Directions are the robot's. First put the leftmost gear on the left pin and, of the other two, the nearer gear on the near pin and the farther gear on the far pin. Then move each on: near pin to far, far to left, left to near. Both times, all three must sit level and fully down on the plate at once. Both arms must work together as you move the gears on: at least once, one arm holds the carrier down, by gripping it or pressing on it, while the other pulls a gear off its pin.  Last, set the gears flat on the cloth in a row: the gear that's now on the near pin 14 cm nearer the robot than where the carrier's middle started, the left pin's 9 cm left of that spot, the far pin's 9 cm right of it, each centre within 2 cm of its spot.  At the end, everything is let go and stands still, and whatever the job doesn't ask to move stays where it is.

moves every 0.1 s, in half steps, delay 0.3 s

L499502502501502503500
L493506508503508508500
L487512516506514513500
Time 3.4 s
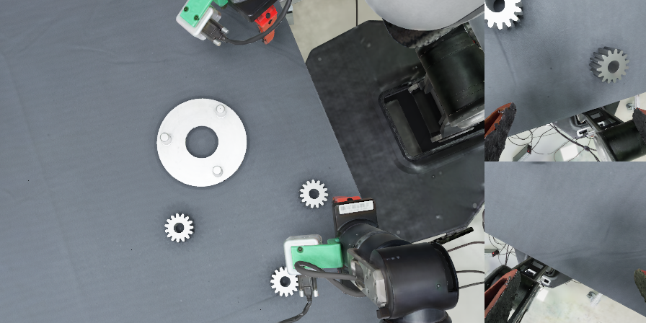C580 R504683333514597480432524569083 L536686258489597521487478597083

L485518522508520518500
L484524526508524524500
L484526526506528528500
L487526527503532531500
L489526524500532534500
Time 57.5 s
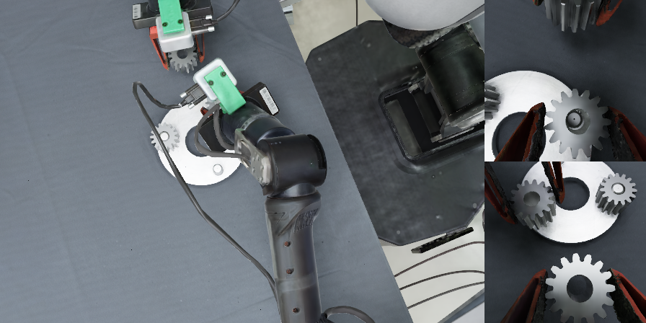C580 R481690320512577438402500480041 L493696305462577551580500560042

L501524498
L501524498
L501520498
L501514498
L501506498500500500521
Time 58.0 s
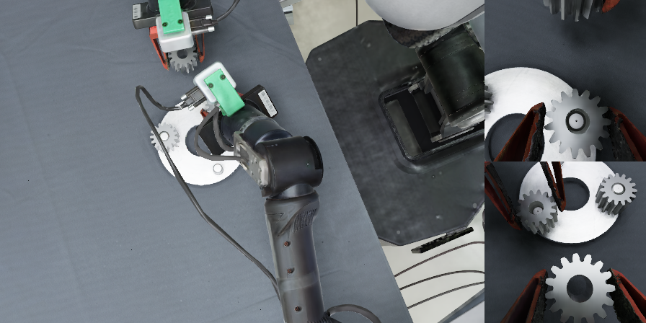C580 R481690320512577438402500480041 L493700306462577551581500559042

L501502498500500500521
L501500496500500500515
L500500494
L500494494
L502486494
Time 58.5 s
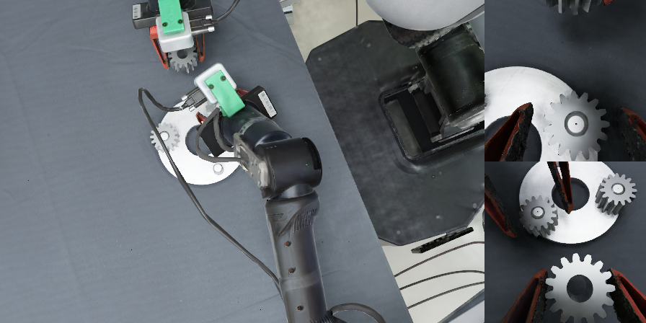C580 R481690320512577438402500480041 L493702306462577552581500559060

L502478490
L505476487
L506474485
L507476483
L505476481
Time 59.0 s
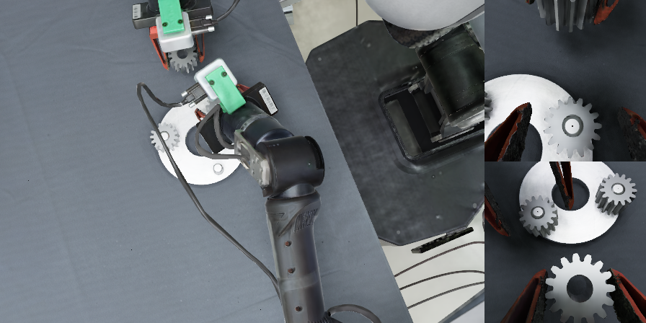C580 R481690320512577438402500480041 L493698307462576553581500558061

L505476481
L504486484
L501498487
L502506488
L502506490
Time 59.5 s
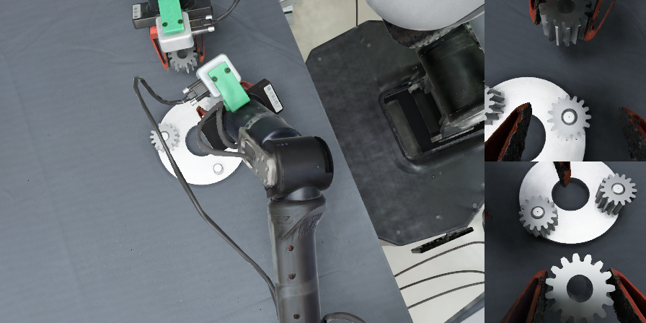C580 R481690320512577438402500480041 L494691306462575553581500558061

L504506491
L504506491
L501504492
L501502496
hold
hold
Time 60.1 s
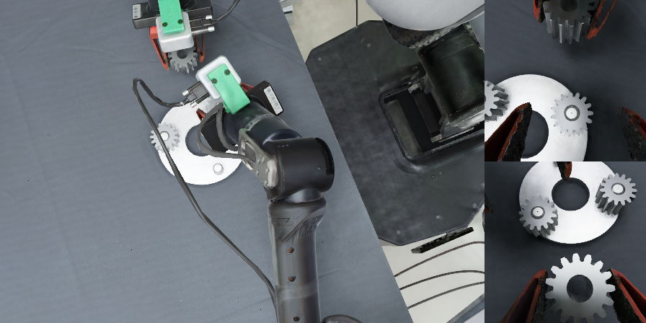C580 R481690320512577438402500480041 L494691305462576553581500558061

hold
L475508486499498497500
L420520456499494497500
L367520423497490501500
L375510417496488505500
L433500452498492506500
L484500487
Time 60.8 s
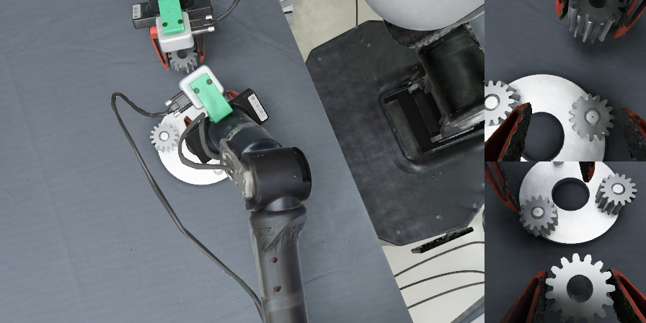C580 R481690320512577438402500480041 L486693300463577553580497560061

hold
L500502504
L500502504
L502500505
hold
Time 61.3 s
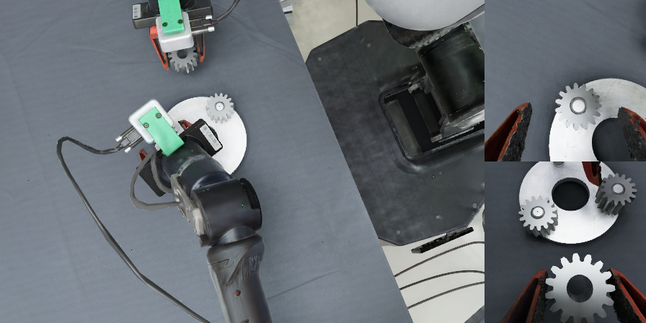C580 R481690320512577438402500480041 L474694291459577549577500564061

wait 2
L498510506500498500500
L496520509
L494526510500498500496
L493524512500496500500
L491524512
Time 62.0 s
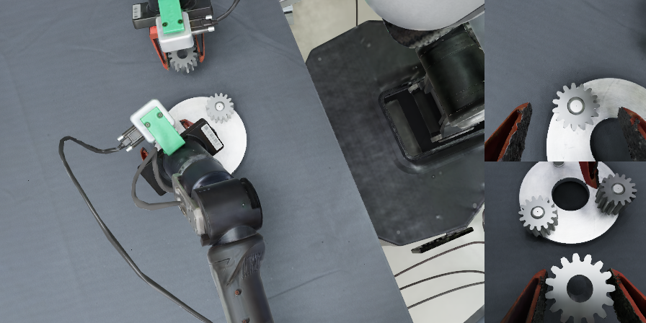C580 R481690320512577438402500480041 L474695292459577549577500564061

L493524512
L493518508
L493512506
L494506504499498502467
L497504503499498502467
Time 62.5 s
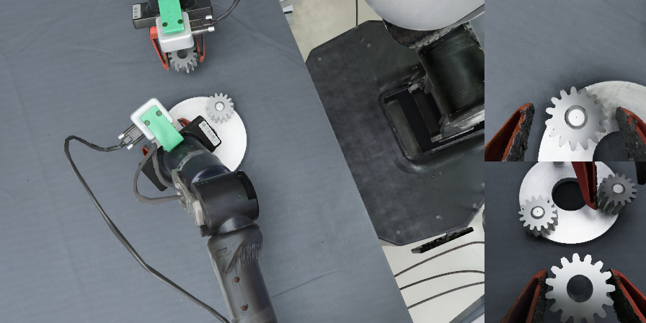C580 R481690320512577438402500480041 L473701294459577549576499565058

L497500503500500500480
L499498504500500500484
L497494501500500500484
L497486501500500500484
L498476499
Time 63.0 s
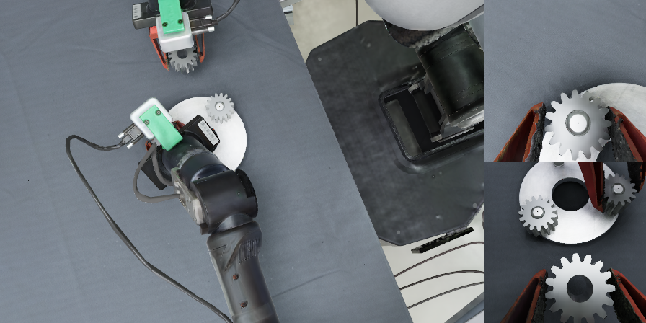C580 R481690320512577438402500480041 L472702294458577548576500565041

L496466500
L496460500
L496470500
L496470500
L497466501
L496460500
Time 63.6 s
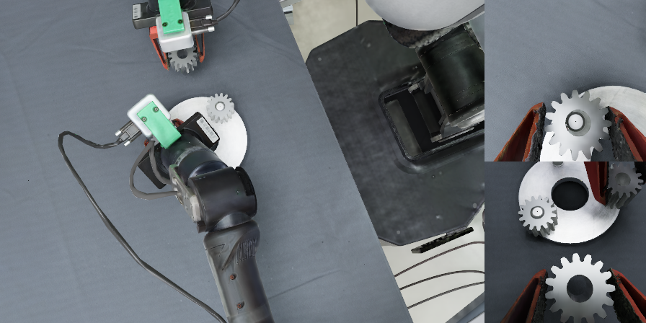C580 R481690320512577438402500480041 L473699294459578548575499566041

L494468500
L494482500
L494490498
L496492499
L496492499
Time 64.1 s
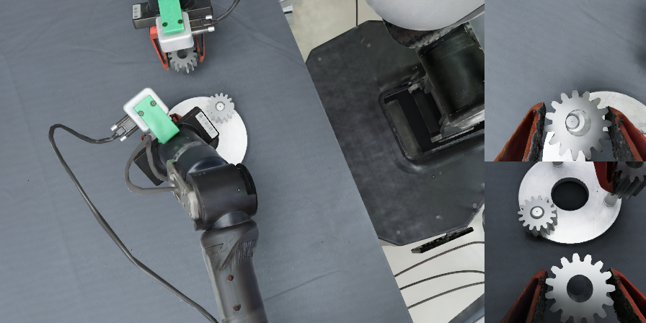C580 R481690320512577438402500480041 L473693295459577548576499565041

L496492500
L496492500
L496494499
L498496499
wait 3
L524504482
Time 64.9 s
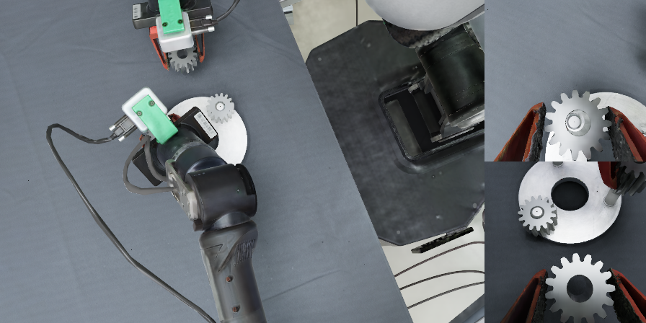C580 R481690320512577438402500480041 L472692294459577548576499566042

L581510446500504500490
L629514415
L620516418499500497490
L564512452
L515504484
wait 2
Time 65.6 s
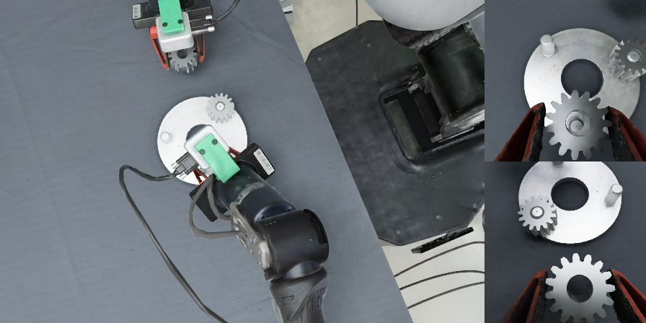C580 R481690320512577438402500480041 L492693282460577549577499564042

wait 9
L499504502
L499506502
L499508504
L497510501
L497512501
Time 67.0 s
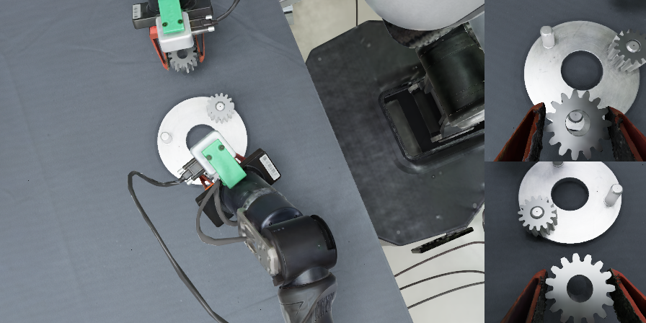C580 R481690320512577438402500480041 L493693281459577549577500564042

L497512501
L497508501
L498508499
L496510499
L497512497
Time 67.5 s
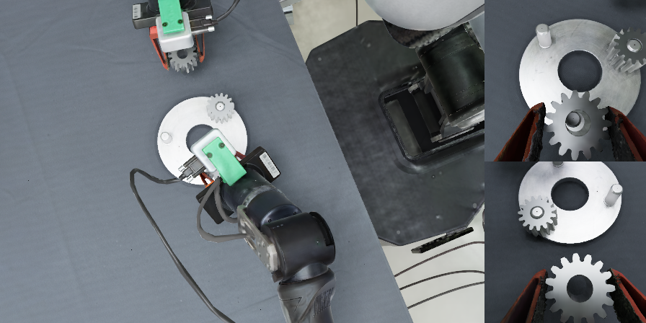C580 R481690320512577438402500480041 L493695283460577549577500564042

L497510497
L499506497
L499504497
L499504497
hold
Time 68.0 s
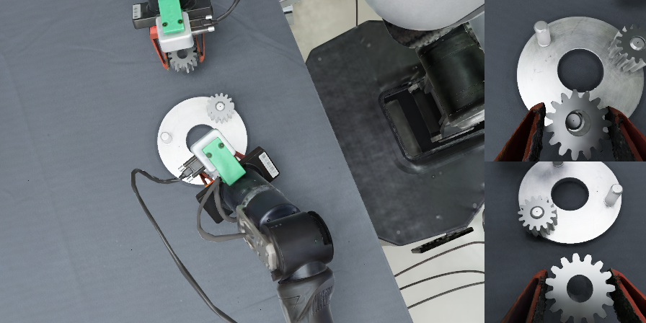C580 R481690320512577438402500480041 L493696283460577549577500564042

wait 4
L500502500
L499504502
L499514502
L499520502
L500524500
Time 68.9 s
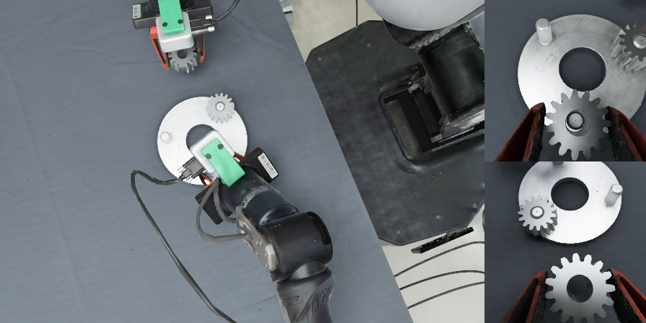C580 R481690320512577438402500480041 L493697282459577549577500564042

L502524501
L502518501
L502512501
L500504500500500500521
L500500500500500500521
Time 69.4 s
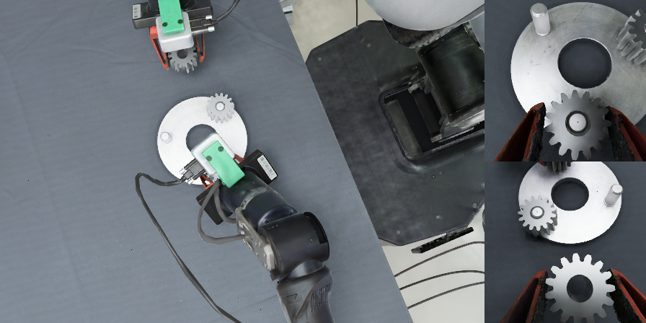C580 R481690320512577438402500480041 L493702283460577549577500564042

L500500500500500500516
L501500496
L501492496
L502486494
L504480489
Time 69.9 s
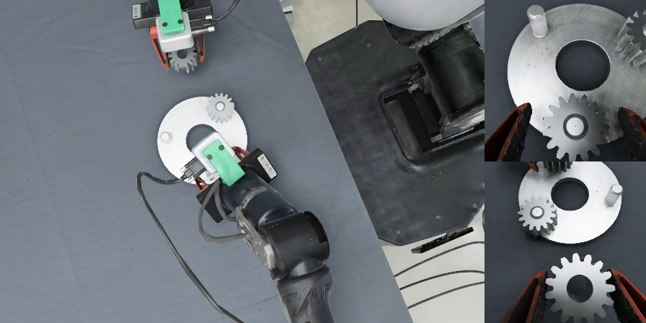C580 R481690320512577438402500480041 L493702283459576550577500563061

L512480481
L514480475
L515482472497498497500
L513482471
L512488475
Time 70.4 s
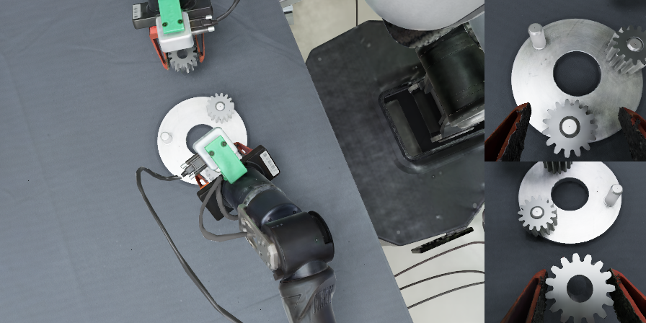C580 R481690320512577438402500480041 L493697284459575551578500562062

L505496481497496497500
L505502487497496497500
L504504491
L504504491
L504504491
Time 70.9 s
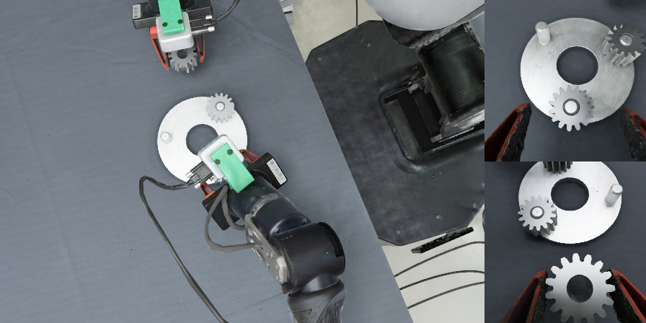C580 R481690320512577438402500480041 L495693281459576551578500562062

L504504491
L503504493
L501502496
hold
hold
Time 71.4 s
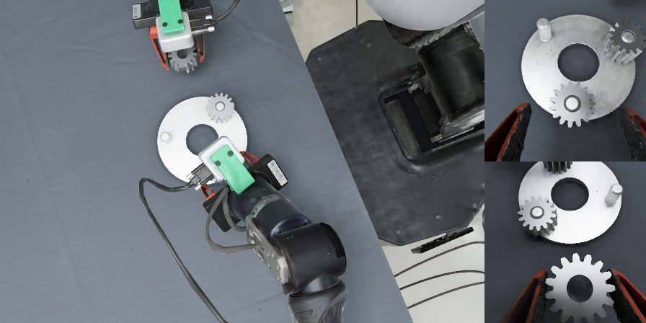C580 R481690320512577438402500480041 L496693280459576550578500563062

hold
R493504484
R480510447
R467512402
R469502364
R480492357494494500490
R493488390496494500490
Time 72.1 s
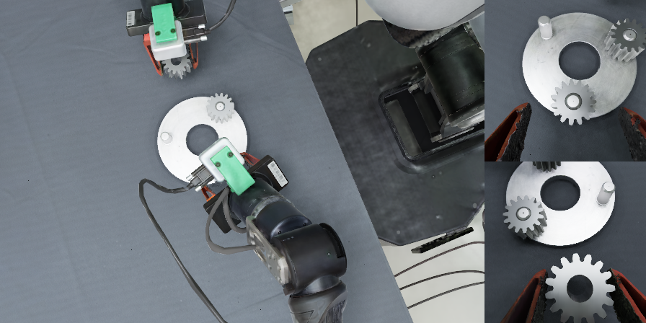C580 R477693316511578439402500482041 L496693279459577550577500563062

R503490443
R506494479
R501498496
hold
hold
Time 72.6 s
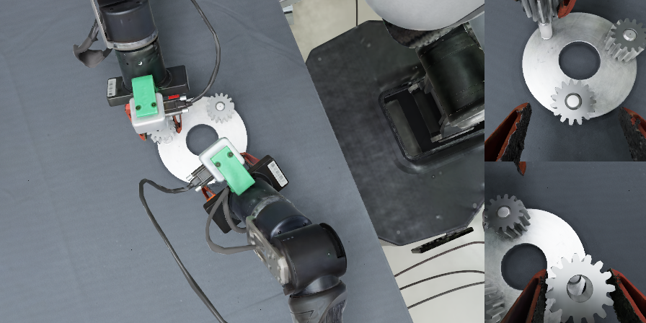C580 R473693294512577438402500480041 L496693279459577550577500563062

hold
R501502496
R501504496
R505506493
R507508492
R511510494
R510510495
R510510495
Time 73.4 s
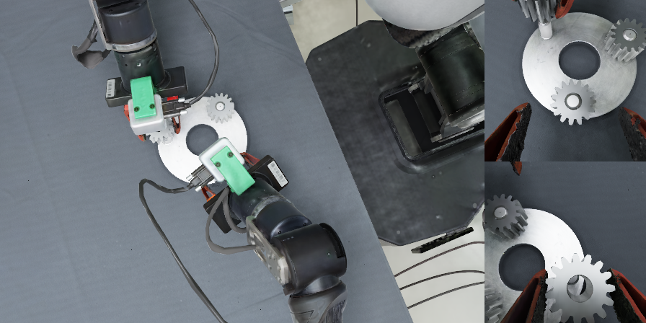C580 R473693294512578438402500481041 L496693279459577550577500563062

R508510495
R508510495
R506510496
R505512498
R507510498
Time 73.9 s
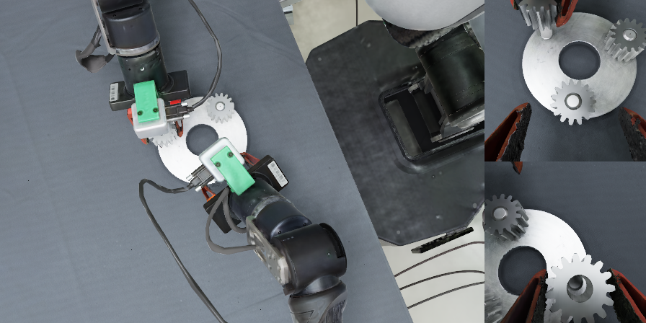C580 R474695293512578438402500481041 L496693279459577550577500563062

R508506497
R508504497
R508504497
R506504496
R506502496
